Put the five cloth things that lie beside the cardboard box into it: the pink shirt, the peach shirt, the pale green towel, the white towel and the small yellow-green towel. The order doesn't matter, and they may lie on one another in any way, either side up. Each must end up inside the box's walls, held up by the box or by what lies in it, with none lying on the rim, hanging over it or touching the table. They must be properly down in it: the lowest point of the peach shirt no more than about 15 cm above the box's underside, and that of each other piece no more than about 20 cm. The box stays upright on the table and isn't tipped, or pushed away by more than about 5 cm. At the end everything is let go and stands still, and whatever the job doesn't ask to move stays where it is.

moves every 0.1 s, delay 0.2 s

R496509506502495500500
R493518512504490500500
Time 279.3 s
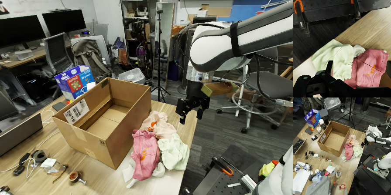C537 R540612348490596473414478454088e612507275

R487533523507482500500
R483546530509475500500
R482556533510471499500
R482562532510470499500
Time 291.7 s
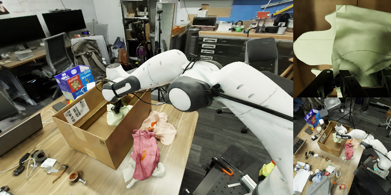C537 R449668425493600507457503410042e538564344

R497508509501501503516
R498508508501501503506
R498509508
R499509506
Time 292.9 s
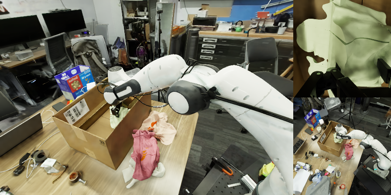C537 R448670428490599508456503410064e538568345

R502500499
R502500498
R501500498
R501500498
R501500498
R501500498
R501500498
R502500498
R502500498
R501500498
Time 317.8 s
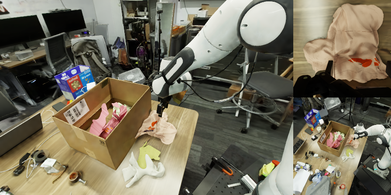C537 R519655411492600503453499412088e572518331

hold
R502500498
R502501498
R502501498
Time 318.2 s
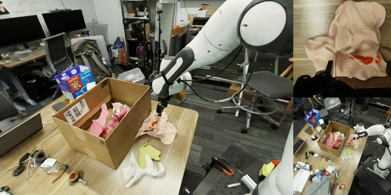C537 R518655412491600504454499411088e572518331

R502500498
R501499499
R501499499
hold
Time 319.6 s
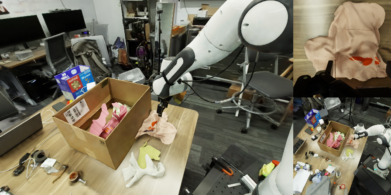C537 R519656411491599504453499412088e571519332

R495562511
R492562511
R489557512
R487553512
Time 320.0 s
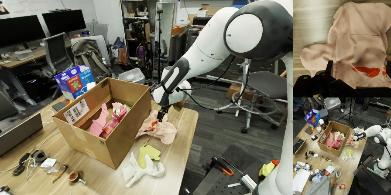C537 R520671411491599505451500413088e567525338

R486549512
R487547511
R488541510
R488536509
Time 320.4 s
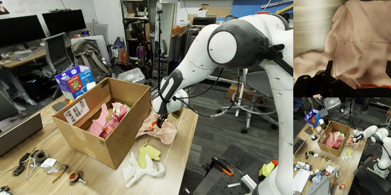C537 R518684412491600505451500413088e563533344

R489526509499500501460
R490518508499500501460
R491512507499500501460
R492509506499500501460
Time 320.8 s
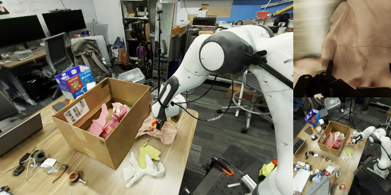C537 R518691413492600505451500413070e561539348

R492508505499500501460
R494508503499500501460
R496507502499500501460
R499506500499500500460
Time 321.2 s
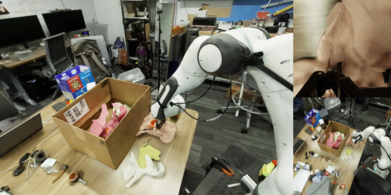C537 R516691414491599505451500413053e560540348

R500507500499500500460
R500507500499500500460
R500507500
R500507500
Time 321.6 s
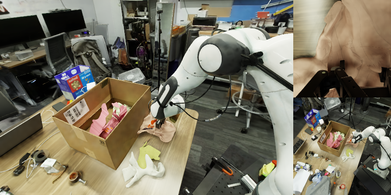C537 R516691415490599505451500413052e560540349

R500507500
R500507500
R501496499
R503485498
R506460497
R509436495
R512416492499499500460
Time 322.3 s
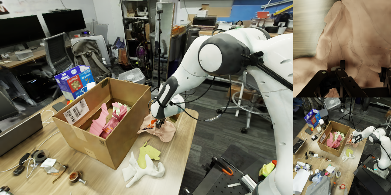C537 R516690415490599505451499413049e562537347

R514404488499499499460
R515400485499499499460
R515400484
R515403484
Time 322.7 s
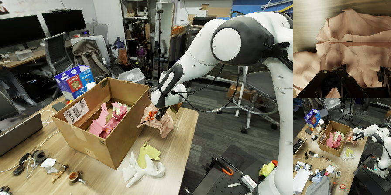C537 R516668416489599504451498413048e567527339

R515406484
R516409485
R517412485501500497490
R518413486501501496490
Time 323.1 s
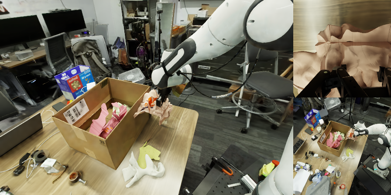C537 R516641415487599504452497412048e576515326

R517414488500502496490
R515425490500502496490
R514436492500503496490
R513460494500503496490
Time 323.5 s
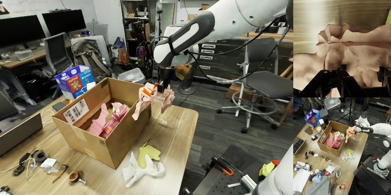C537 R518616413487599504454497411048e582509315

R512480495500503496490
R512494496500503496490
R511499496500503496490
R511499497500503496490
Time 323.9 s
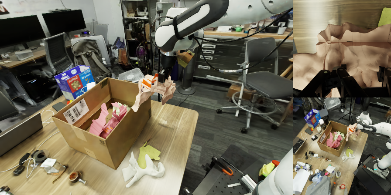C537 R519606413486599504454497411048e585507311

R511499496500503496490
R508499496500503496490
R505498496
R502497496
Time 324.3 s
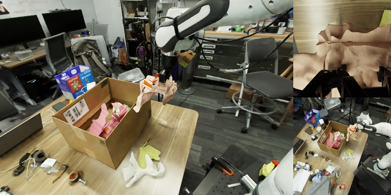C537 R521607413490599504452499412048e585507311

R501497497
R502498498
R502499499
hold
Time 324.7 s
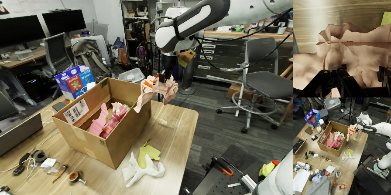C537 R521606412491599504451499413048e585506310

hold
hold
hold
hold
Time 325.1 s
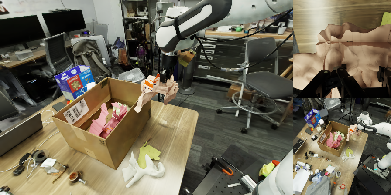C537 R521606412491599504451499413048e586506309

hold
R492488500
R486476500
R466462498
R448452498501500501490
R430458497
R419468497
R414485500500501500490
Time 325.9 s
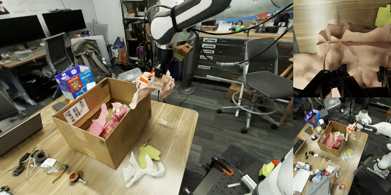C537 R508592408489599506451500413047e583507310

R411498503
R409506506500502500490
R408508507
R408512507
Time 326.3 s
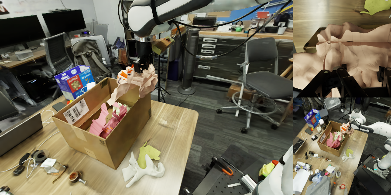C537 R486588405489599508451501413047e576509313

R409516507
R415531507
R422546508
R439565509498501498490
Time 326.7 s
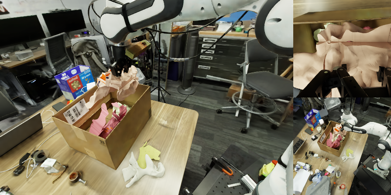C537 R459592403489599509451502413047e561519322

R454577510497501497490
R468580512497501498490
R478577513498501499490
R484570513
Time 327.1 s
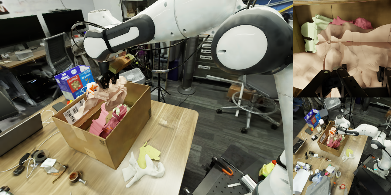C537 R449610402493600506451502413047e551528328

R487565511
R489558510
R491554508
R493550507
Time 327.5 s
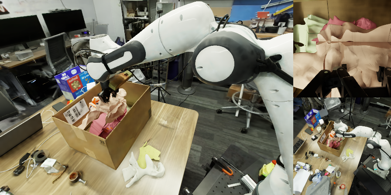C537 R447630403494600505451501413047e546536333

R494548506
R495544505
R495542505
R496538505
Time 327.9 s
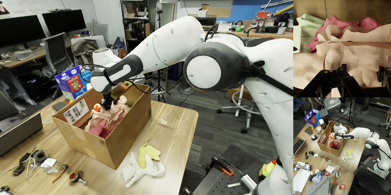C537 R446643404494600505451501413047e543541335

R496535504
R496528504500501501522
R496524503500501501522
R495521503500501501522
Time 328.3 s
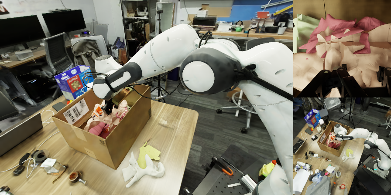C537 R446649404494600505451501413050e542544336

R495518503500501502516
R495514503500501502506
R496512504
R497510503
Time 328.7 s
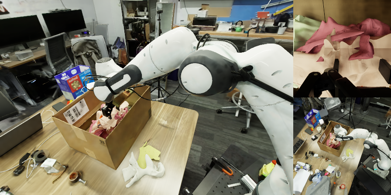C537 R445651404494600505451501413069e541545336

R498507503
R498503502
R498500502
R498498501
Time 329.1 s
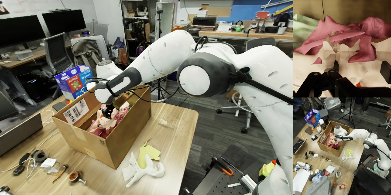C537 R445654405493600505450501413069e541546337

R499498501
R499499500
hold
hold
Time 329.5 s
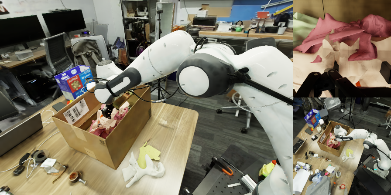C537 R445654405492600506450501413069e541547337

hold
hold
hold
hold
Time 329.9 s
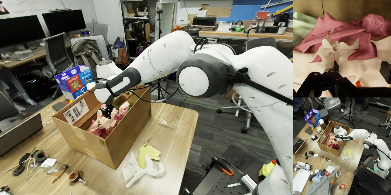C537 R444654405492600505450500414069e541547337

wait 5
R502485498500497499500
R503470498500494499500
R505444497500489499500
R507423495500485498500
R513409489499483498500
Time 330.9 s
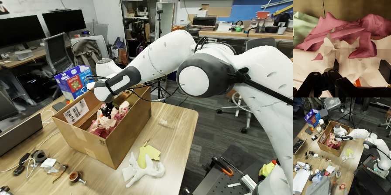C537 R444650406493600505453501412069e542544336

R517404483499481498500
R529416468499481498500
R540430455499481498500
R552457439499481498506
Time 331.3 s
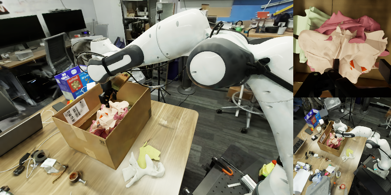C537 R447623404494600503469501405069e547535332

R563477427499481497506
R571492420499481497509
R574499418500481498505
R575501419502481499506
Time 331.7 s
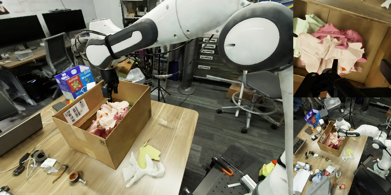C537 R460611385497600499489499401077e560519321

R576501420502481500500
R576501421503481501506
R576501423503482501500
R574510426503482501506
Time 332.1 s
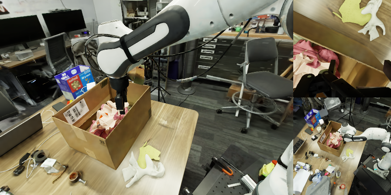C537 R478611363500600496508496400083e575508306

R571519428504482501500
R560541441504487502500
R550560453504491503500
R535577471504495503500
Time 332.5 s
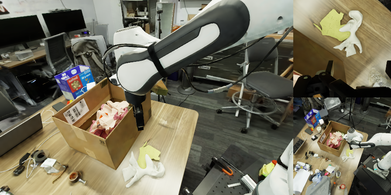C537 R495617344502600496523496403088e586504294

R524587484503497502500
R514591493502498502500
R507594498
R503583501
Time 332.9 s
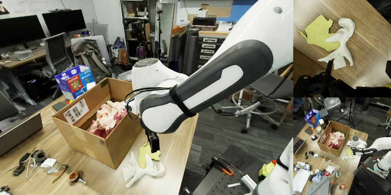C537 R501637338500600497526497403087e585505294

R501572501
R500546501
R499524502
R498507503503501502500
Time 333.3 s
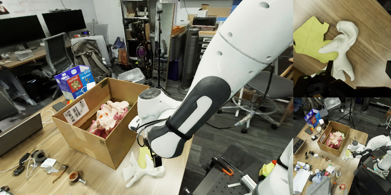C537 R502660337501600497527497404087e574508305

R498499504504501502500
R500497504504500502500
R501498503503500501500
R503499501
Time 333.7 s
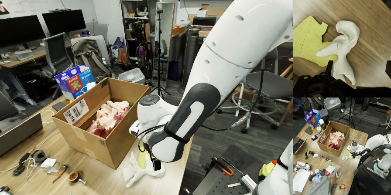C537 R501662338501600498527498404087e570510309

R504499500
R504499499
R504499499
R503498500
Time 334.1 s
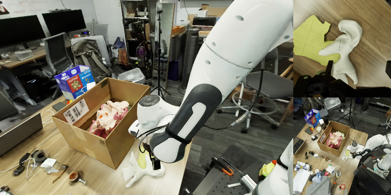C537 R501662338500600499527499404087e570510309

R502498500
R501498500
hold
hold
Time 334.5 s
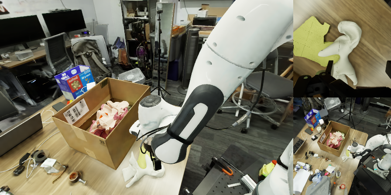C537 R502662338500600499527499404087e571509309

hold
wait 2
R506511502
R511521503
R517534505500499500500
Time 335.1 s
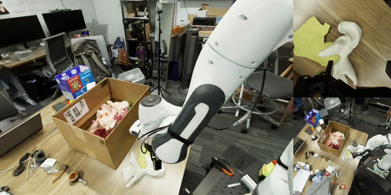C537 R502662338500600500527499404087e571510309

R520544506
R517549505
R512550503
R504552501
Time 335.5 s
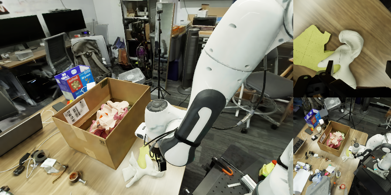C537 R509670340500600501528501404087e567512313

R498553499
R494550499
R492547501
R492539503
